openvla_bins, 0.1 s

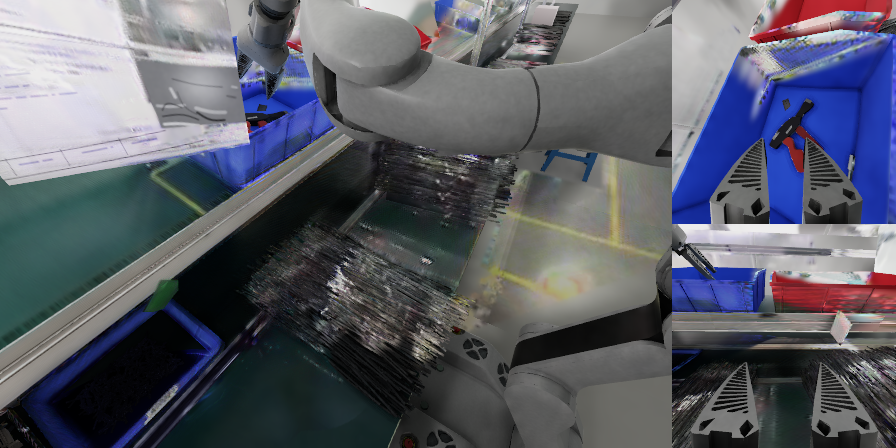R 333 -237 961, -78 -6 62, 55 -54 64, 119. L -195 -341 799, -36 19 91, 82 54 21, 69. Base. Camera 818, 0 -77 -64

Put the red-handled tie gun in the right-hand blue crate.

128 128 128 128 128 128 252 134 123 122 132 128 136 149 128 128 128
